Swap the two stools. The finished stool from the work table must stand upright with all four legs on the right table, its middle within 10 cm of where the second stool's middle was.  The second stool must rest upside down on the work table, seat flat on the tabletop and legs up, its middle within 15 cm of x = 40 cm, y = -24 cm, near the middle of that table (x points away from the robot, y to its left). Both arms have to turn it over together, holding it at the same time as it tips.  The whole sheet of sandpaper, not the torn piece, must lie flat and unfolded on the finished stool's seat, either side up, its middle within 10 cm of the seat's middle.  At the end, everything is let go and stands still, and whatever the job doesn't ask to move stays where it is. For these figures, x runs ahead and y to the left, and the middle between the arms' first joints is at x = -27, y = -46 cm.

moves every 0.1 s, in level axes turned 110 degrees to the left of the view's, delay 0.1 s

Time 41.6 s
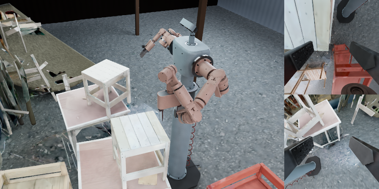C552 R694639264503573569594521473082e634606176 L393597325499600500501500400082e353566307

R487535514514508519500e482531518
R479544523517510524500e477537525
R470551533518511528500e473541533
R460556543520510531500e470542540
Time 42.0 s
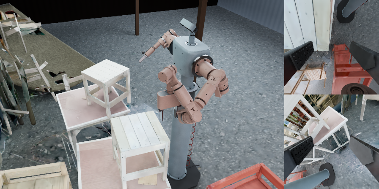C552 R686657272492555583576558469082e625620186 L393597325499600500501500400082e353566307

R450556553521509533500e469540546
R441553562519508534500e468536550
R434545568517506534500e468530552
R430536570516504531500e470524551
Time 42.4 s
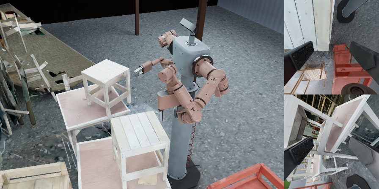C552 R667677291485528595542589480082e615633202 L393597325499600500501500400082e353566307

R432526567514502527500e473518547
R438516558510501523500e477513541
R451508545507500517500e481508531
R470504527505500510500e490504519
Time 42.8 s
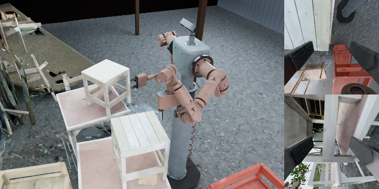C552 R641688316482505598507600496082e605640219 L393597325499600500501500400082e353566307

R488501511502500504500e497501508
R498499503
hold
hold
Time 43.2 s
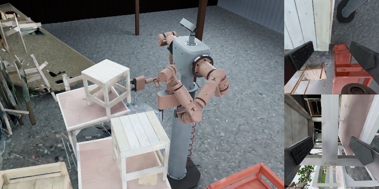C552 R636688321482501598501600499082e602641223 L393597325499600500501500400082e353566307

hold
R498499505
R496498511
R495497513
R494497513
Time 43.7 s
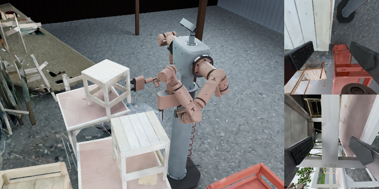C552 R636688323482501598501600499082e601641224 L393597325499600500501500400082e353566307

R496499513
R497500514
R497500515
R497499515
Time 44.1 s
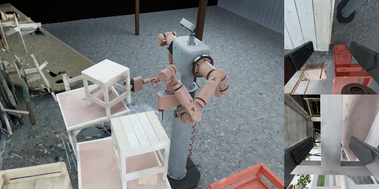C552 R634687328482501598501600499082e600641226 L393597325499600500501500400082e353566307

R497499511
R497500511
R497500513
R497499515
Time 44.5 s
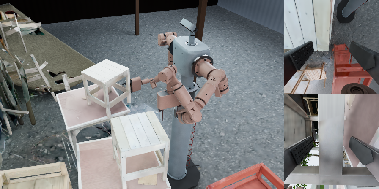C552 R633687333482501598501600499082e599642229 L393597325499600500501500400082e353566307

R497499515
R498500511
R499500505500500500460
R500500501500500500460
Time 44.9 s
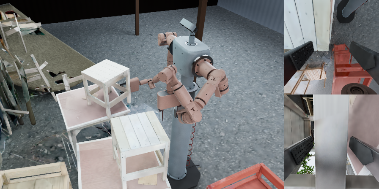C552 R632687338482501598501600499071e599642232 L393597325499600500501500400082e353566307

R500500500500500500460
R500500500500500500460
R500500500500500500460
R500500500500500500460
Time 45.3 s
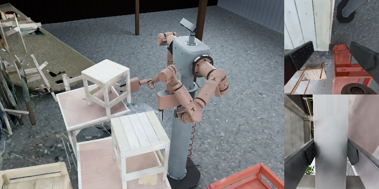C552 R632687338482501598500600499052e599642232 L393597325499600500501500400082e353566307

R500492500
R500485500
R499473500
R499461499
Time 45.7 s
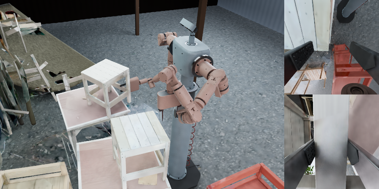C552 R632685338482504598501600496052e597642231 L393597325499600500501500400082e353566307

R499471500
R499488500
R500497500
R500495500
